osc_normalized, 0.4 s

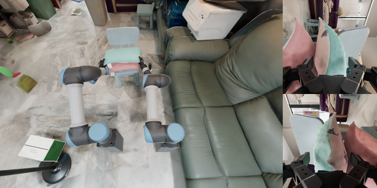R 872 3 425, 90 43 3, 3 0 -100, 85. L 848 397 415, 92 -38 6, -5 3 100, 74. Camera -181 -29 1494, 49 1 -87, 1 -100 0

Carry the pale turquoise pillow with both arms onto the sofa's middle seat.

[0.018, 0.003, -0.004, 0.000, 0.000, 0.000, -1.00, 0.016, -0.007, -0.002, 0.000, 0.000, 0.000, -0.74]
